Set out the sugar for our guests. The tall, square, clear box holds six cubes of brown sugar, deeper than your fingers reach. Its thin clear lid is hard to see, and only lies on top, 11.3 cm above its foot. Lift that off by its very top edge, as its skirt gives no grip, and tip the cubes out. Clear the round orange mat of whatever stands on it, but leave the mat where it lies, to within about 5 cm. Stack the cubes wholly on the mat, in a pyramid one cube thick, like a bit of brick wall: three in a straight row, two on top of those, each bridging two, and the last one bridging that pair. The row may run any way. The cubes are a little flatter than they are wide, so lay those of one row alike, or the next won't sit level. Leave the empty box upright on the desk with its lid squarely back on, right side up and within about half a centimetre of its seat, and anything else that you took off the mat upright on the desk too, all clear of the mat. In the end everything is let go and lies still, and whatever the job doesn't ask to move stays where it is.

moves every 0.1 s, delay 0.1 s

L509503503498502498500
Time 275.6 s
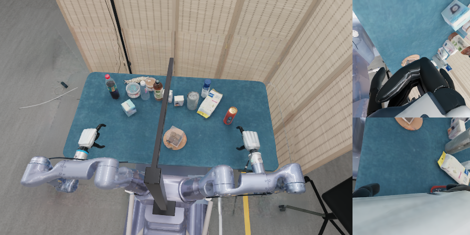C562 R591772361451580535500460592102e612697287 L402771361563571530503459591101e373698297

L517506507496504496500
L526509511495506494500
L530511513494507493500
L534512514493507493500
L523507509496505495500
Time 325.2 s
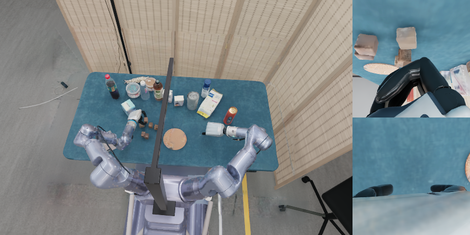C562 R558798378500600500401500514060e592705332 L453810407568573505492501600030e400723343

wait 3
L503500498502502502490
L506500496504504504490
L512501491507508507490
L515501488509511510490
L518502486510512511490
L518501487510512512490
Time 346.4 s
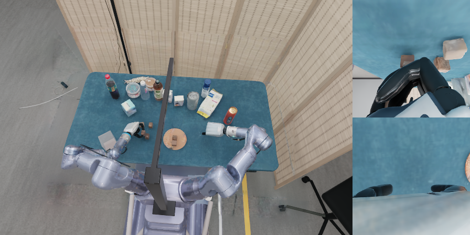C562 R558798378500600500401500514061e592705332 L449813386568573494508500600029e385730320

L498491501
L499496502
L499499502
L500499501
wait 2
L503499501502502502490
L506499502504504504490
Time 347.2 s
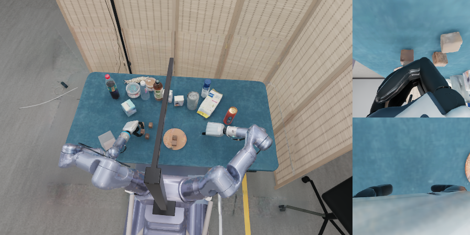C562 R558798378500600500401500514061e592705332 L449810386567574495508500600029e384728321

L514500502508508507490
L518501502510510509490
L521500501512511510490
L520500502512512511490
L521500502512512511490
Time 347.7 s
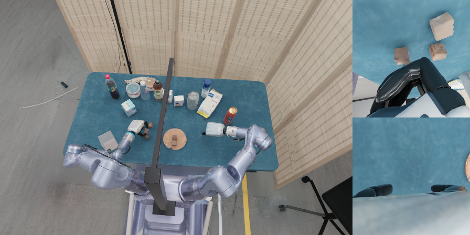C562 R558798378500600500401500514061e592705332 L456810387555584498524486596029e388732322

L521500502512512511490
L521500501512512511490
L521500502512512511490
L521500502512512511490
L521500501512513511490
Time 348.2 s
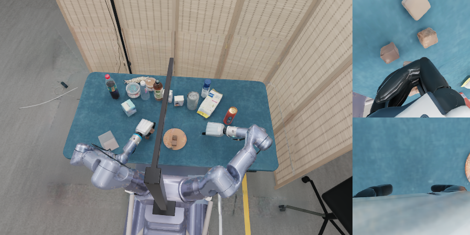C562 R558798378500600500401500514062e592705332 L465810388538592508548473583029e393738326

L521500501512513511490
L521500502512512511490
L521500502512512510490
L521500501512512510490
L521500501512513511490
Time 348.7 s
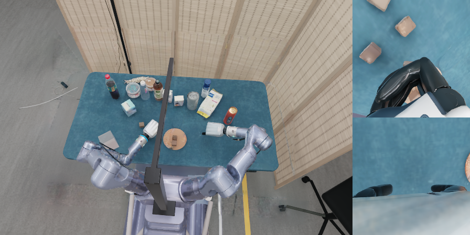C562 R558798378500600500401500514062e592705332 L474810389523595523570468564029e400741330

L522500501512513511490
L521501502513512512490
L521501501512512511490
L522501500512513511490
L521501501512513511490
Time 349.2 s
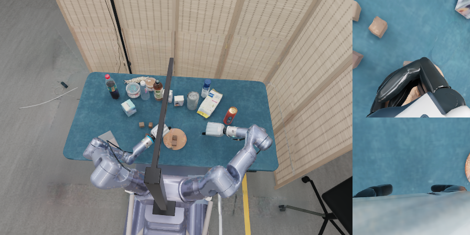C562 R558798378500600500401500514062e592705332 L484810390511590541587471540029e406742335

L521502500511512511490
L520501501512512512490
L521502500512513511490
L521503501512513511490
L521505501512513512490
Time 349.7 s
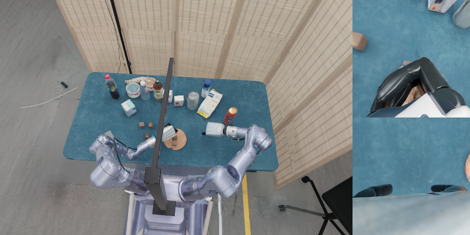C562 R558798378500600500401500514062e592705332 L494811391505581559598484514029e414742340

L521505500512512512490
L518512497510511510490
L516519495508510508490
L510521493505506505490
L506518492502503501490
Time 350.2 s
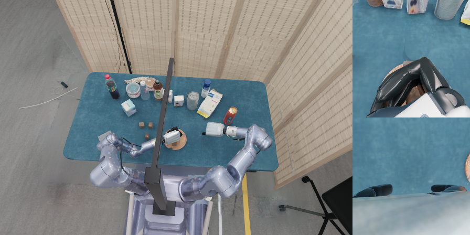C562 R558798378500600500401500514062e592705332 L501816391504569572600500495029e422744342

L503513493
L501509495
L501505497500500500523
L500503498500500501523
L500502498499500501519
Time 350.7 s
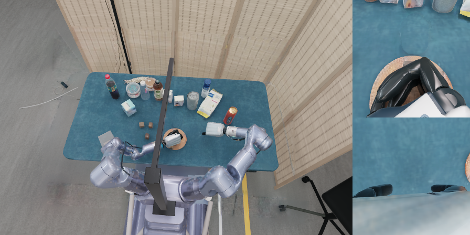C562 R558798378500600500401500514062e592705332 L502821389505568573600500493035e426749339

L500501499499500500505
hold
hold
hold
L501490497
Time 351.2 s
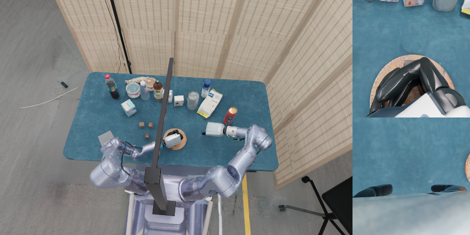C562 R558798378500600500401500514062e592705332 L502821389504568573600501493042e425748339

L501479495
L498474498
L496475500
L497485500
L498495501
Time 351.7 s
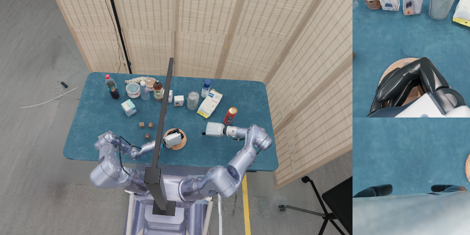C562 R558798378500600500401500514062e592705332 L503811387505568573600500493042e419742343

L498501501
hold
hold
L497500502499498498500
L495500502497496497500
L491500503493493493500
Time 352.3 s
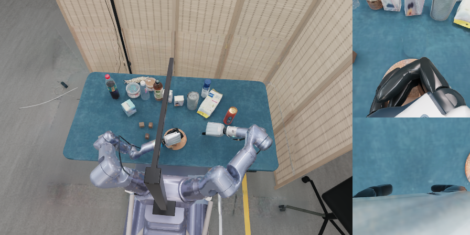C562 R558798378500600500401500514062e592705332 L502811387504569572600499495042e418741343

L488501504489490490500
L485500506489488490500
L485500505489488489500
L485500505488488489500
L484500506488488489500
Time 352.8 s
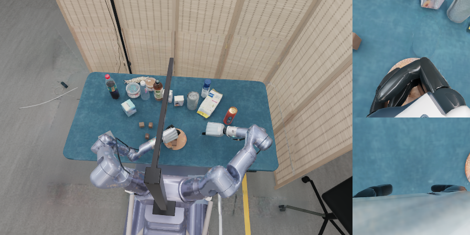C562 R558798378500600500401500514062e592705332 L496811389505581558598483514042e414743340

L485500506489489489500
L483500506489489490500
L484500506489488489500
L484500506488488489500
L484501505488488490500
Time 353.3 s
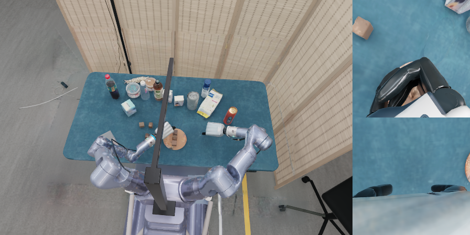C562 R558798378500600500401500514062e592705332 L489811392512591540588471538042e410743337

L484500506489489490500
L484501506488488489500
L484501506488488489500
L484501505488488489500
L484501505489489490500
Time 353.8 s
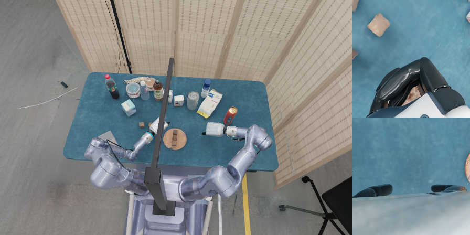C562 R558798378500600500401500514062e592705332 L482811395523594523572467562042e406742334

L484500505488489490500
L484501505488488490500
L484501506488488489500
L484501505488489489500
L483500505488489490500
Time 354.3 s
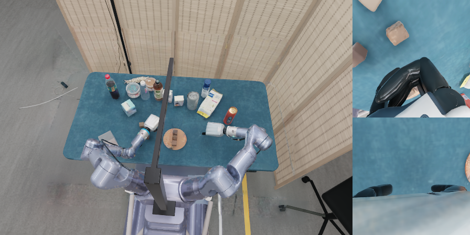C562 R558798378500600500401500514062e592705332 L474812398537592509551472581042e401740332

L484501505488488490500
L484501505488488489500
L484501505488488489500
L484500505489489490500
L487500504490490490500
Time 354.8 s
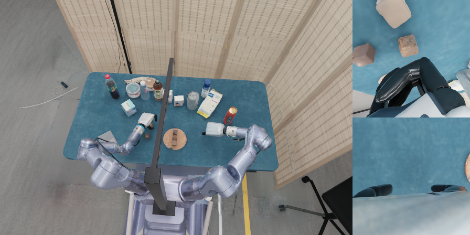C562 R558798378500600500401500514062e592705332 L467812401553585498529484594042e397737332

L490500503493493493500
L492500502494495495500
L494500502494495495500
L493500503495495495500
L494500502495495495500
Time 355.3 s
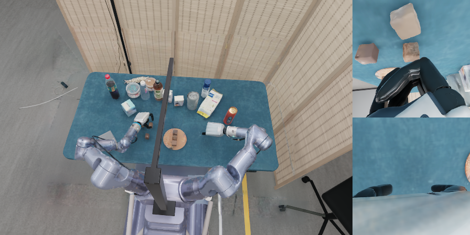C562 R558798378500600500401500514062e592705332 L463812403563578495516494598042e395734332

L495500502496497497500
L495500502497497497500
L495499502496496497500
L495500502497497498500
L498499502
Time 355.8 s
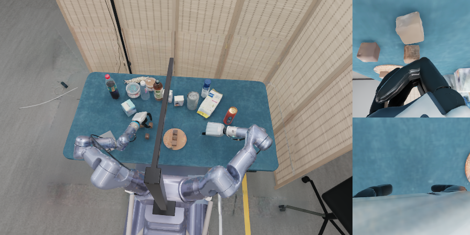C562 R558798378500600500401500514062e592705332 L460812403567574493510500600042e394732332

hold
hold
hold
L499505500
L499509500
L501516499
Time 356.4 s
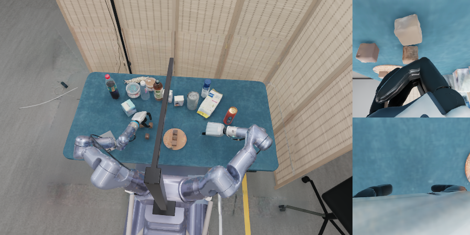C562 R558798378500600500401500514062e592705332 L460813404568573494509500600042e394733332

L502520498
L502517498
L502511498
L502505499500500500460
L501502499500500500460
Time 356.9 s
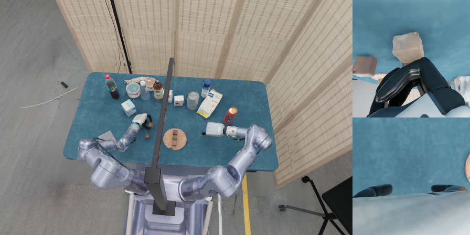C562 R558798378500600500401500514062e592705332 L460820404568573493509500600036e397737331

L501501500500500500474
L501501500500500500474
L501501499500500500474
L501495499
L501490499
L499480501
L498473501
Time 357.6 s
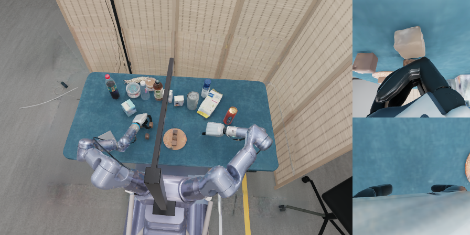C562 R558798378500600500401500514062e592705332 L460817403568573493510501600030e396736331

L498476502
L498483502
L499491501
L500496501
hold
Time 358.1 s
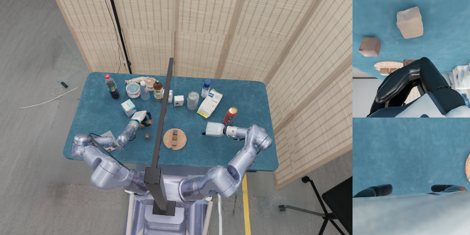C562 R558798378500600500401500514062e592705332 L460809403568573493509501600030e393730333

hold
L502499499502502502490
L504499498504504503490
L510500494507507506490
L513502491510509509490
L516501489511511510490
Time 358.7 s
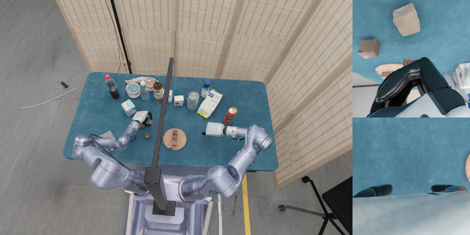C562 R558798378500600500401500514062e592705332 L462809402562578495517493598030e394732332

L516501489511511510490
L516500490512511510490
L516501490512511511490
L515501490512511511490
L515501490511512510490
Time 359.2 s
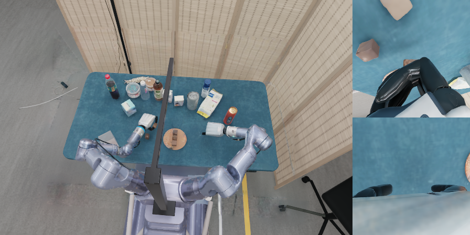C562 R558798378500600500401500514062e592705332 L469809397546589502538478590030e397737331

L515501491511512510490
L515500491512511511490
L517500490512511511490
L517500490512512510490
L516500491512512510490
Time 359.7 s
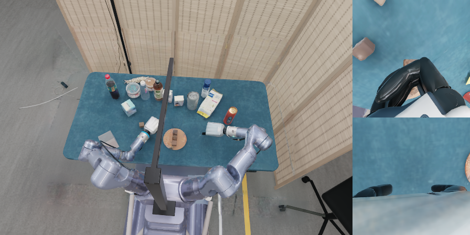C562 R558798378500600500401500514062e592705332 L476810392530594515560469574030e400741331

L515500491512511510490
L516500490511511510490
L516501490511512511490
L517500490512512511490
L516500490512512510490
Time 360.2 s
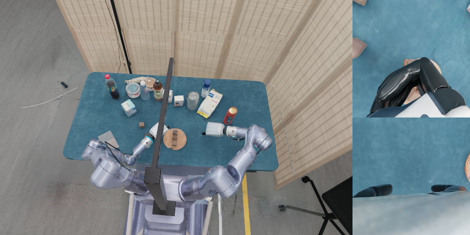C562 R558798378500600500401500514062e592705332 L483810388517594530579469553030e404743333

L517500489511512510490
L516501490512511510490
L517500490511511510490
L516500490511512510490
L516500490511512510490
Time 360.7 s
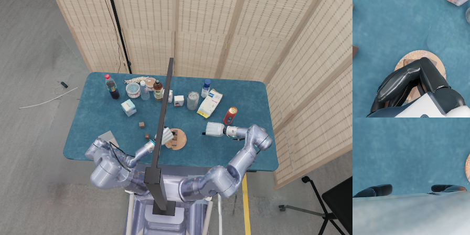C562 R558798378500600500401500514062e592705332 L490810383508587548592476529030e408744335

L515501489512512511490
L516501489511512511490
L516502489511512511490
L516502490511511510490
L516502489511511510490
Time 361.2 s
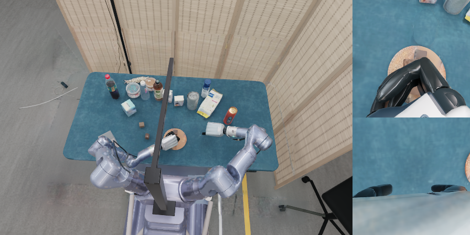C562 R558798378500600500401500514062e592705332 L497810378504576565599490506029e412744338

L513508491508509508490
L510515493505507506490
L505514496503504503490
L503509497
L501504499500500500522
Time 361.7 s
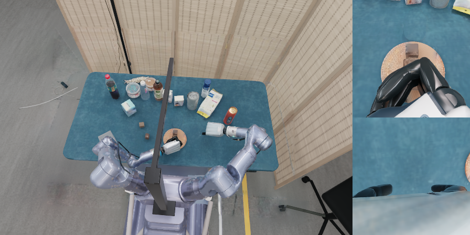C562 R558798378500600500401500514062e592705332 L501815375504568573600500494029e417746338

L501502498500500500522
L500502498499500500518
L500501499500500500505
hold
hold
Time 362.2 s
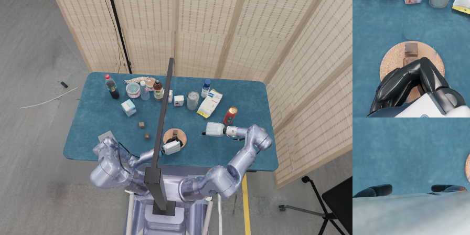C562 R558798378500600500401500514062e592705332 L501815375504568573600500494040e417746338

hold
L500490498
L500479496
L499474497
L497475498
L498486499
L498496501
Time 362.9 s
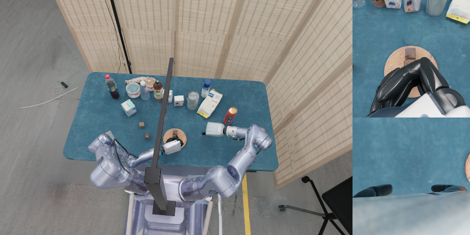C562 R558798378500600500401500514062e592705332 L502805372505568573600500493040e412741340

L498501502
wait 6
L492501504498499500500
L485502508496498500500
L475502513494497500500
L470503514492496499500
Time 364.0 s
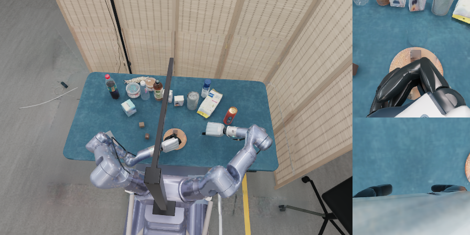C562 R558798378500600500401500514062e592705332 L497806375503572570600499496041e410738341

L468503516493496500500
L468503516493496500500
L467503517493496500500
L466503517493496500500
L479501511496498500500
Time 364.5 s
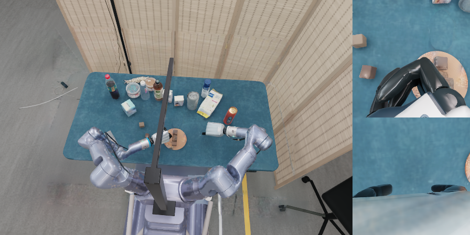C562 R558798378500600500401500514062e592705332 L481808384499582558600498504041e404729343

L479501511496498500500
L475503512493498499500
L466503519493496500500
L479501512497498501500
L479501511497498500500
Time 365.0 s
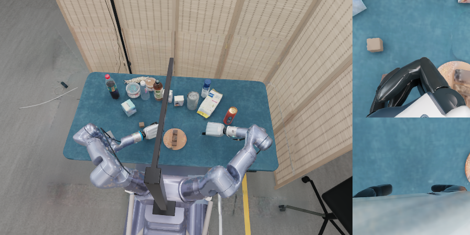C562 R558798378500600500401500514062e592705332 L469809391496588548599498511041e401723345

L475503512493497499500
L466503518493496500500
L480501511496499500500
L482501509497499501500
L482502508495498500500
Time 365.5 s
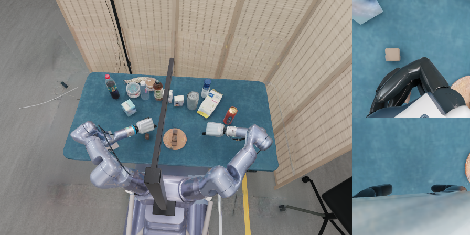C562 R558798378500600500401500514062e592705332 L457811398495592538599499516041e401719346

L478502511496498500500
L484502508497499500500
L489501506497499500500
L493501503
L493500503499500500500
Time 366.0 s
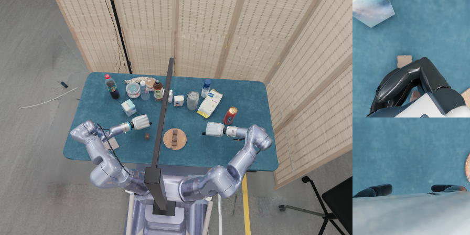C562 R558798378500600500401500514062e592705332 L449812402494595531598499520041e401718346

L494501502
L495502502498500500500
L496502501
L496502501498500500500
L496502501
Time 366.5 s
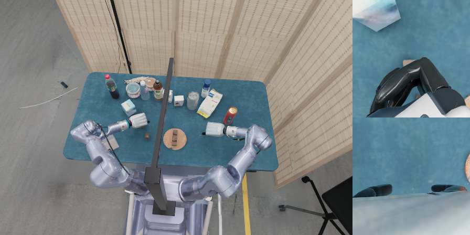C562 R558798378500600500401500514062e592705332 L445812404494596528598500521041e401718347

L498501500
L501501498
L502502498
L502502498
L502501498
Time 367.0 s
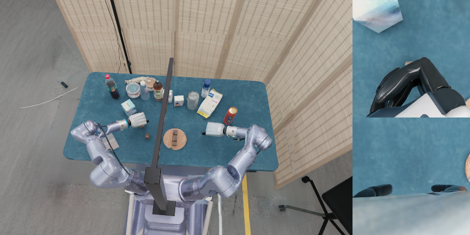C562 R558798378500600500401500514062e592705332 L444812405494596527598500522041e402718347

hold
hold
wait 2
L500506500
L500512500
L500520499
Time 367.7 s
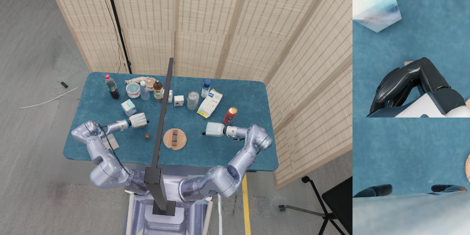C562 R558798378500600500401500514062e592705332 L444813405494596527598500521041e402720346

L500524498
L501520498
L502515497
L501507499500500500460
L500503499499500500460
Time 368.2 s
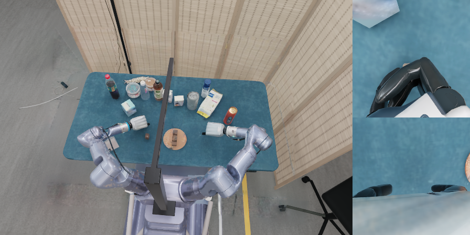C562 R558798378500600500401500514062e592705332 L445822405494596527598500521036e405729344

L499500500500499500473
L499500500500500500473
L499501500499499500473
L499495501
L500490500
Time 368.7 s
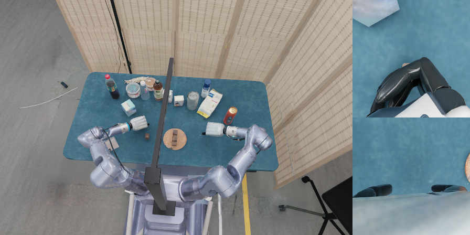C562 R558798378500600500401500514062e592705332 L445822404494596527598500521031e405729344

L499479502
L498471503
L498474504
L498481504
L499491502
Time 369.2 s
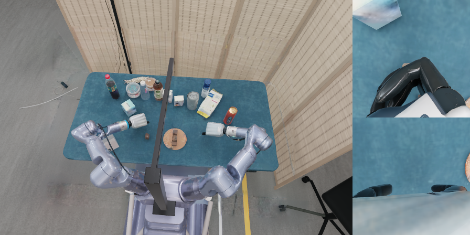C562 R558798378500600500401500514062e592705332 L445813404494596526598500521031e402719347

L499496502
L499499502
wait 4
L508498499501501500490
L516498497501502500490
L527498493499504499490
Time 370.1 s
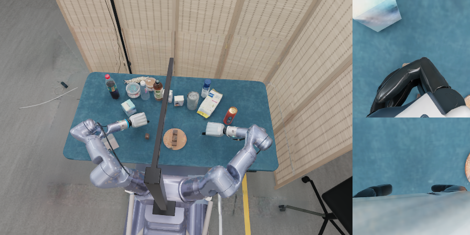C562 R558798378500600500401500514063e592705332 L446811404494596527598501521031e402716347

L533497492499505500490
L533496492500505500490
L533497492500504500490
L533498492500504500490
L536497491499505499490
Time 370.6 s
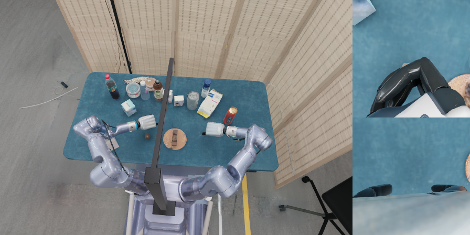C562 R558798378500600500401500514063e592705332 L462809400496596528599501513032e406714350

L537498490499505500490
L538498489500505500490
L537498489499505499490
L536498489499505499490
L537497490499505500490
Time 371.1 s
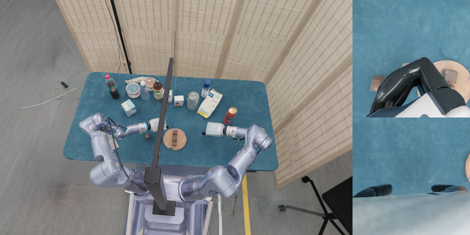C562 R558798378500600500401500514063e592705332 L479808395498596528600500505032e412713354

L538498489499505500490
L537499489500505500490
L537501488499505500490
L533501489499505499490
L523508490499503499490
